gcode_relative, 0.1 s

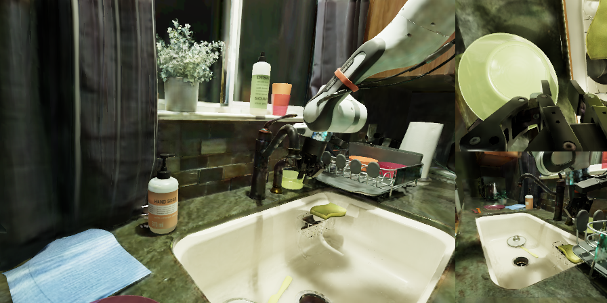R 627 -92 51, 23 -4 -97, -96 14 -24, 26. Camera 126 600 296, 81 -55 -19, -55 -83 6

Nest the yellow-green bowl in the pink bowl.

G91 G1 X0.1 Y0.4 Z-0.5 A0.0 B0.0 C0.0 S0.0
